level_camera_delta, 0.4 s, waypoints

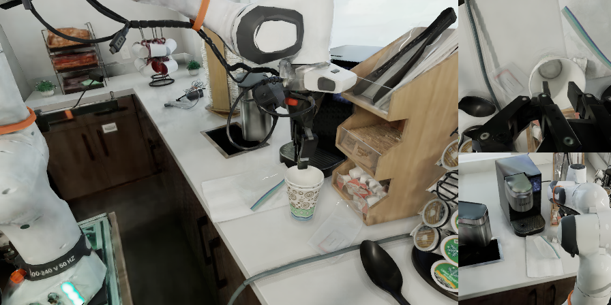R 130 320 508, 0 100 -1, -1 1 100, 29. Camera 488, -5 49 87, 100 10 0

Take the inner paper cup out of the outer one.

R508497504501498500501
